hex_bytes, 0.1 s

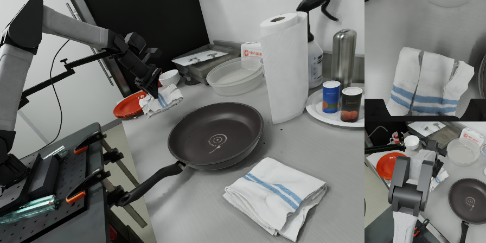R -234 303 760, 33 92 23, 58 0 -82, 39. Camera 445, -18 51 84, 94 33 0

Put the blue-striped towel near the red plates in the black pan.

82A8447B9800800800FFF
